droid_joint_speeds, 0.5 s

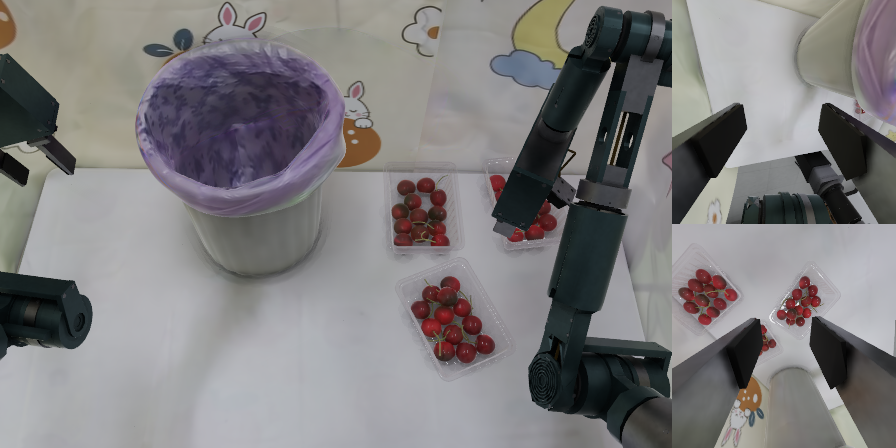R joints -46 108 97 -89 -19 137 107, 496 -216 244, -10 6 -99, -92 37 11, 38. L joints -137 -99 88 -107 -16 149 -28, 473 367 301, 4 -28 -96, 15 -95 28, 59. Camera 63 -33 942, 49 5 -87, 10 -100 0

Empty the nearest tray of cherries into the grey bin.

[0.29, -0.02, -0.39, 1.37, 0.41, -0.62, -0.63, 0.68, -0.27, -0.04, -0.12, 0.41, -0.21, -0.36, -0.30, 0.37]
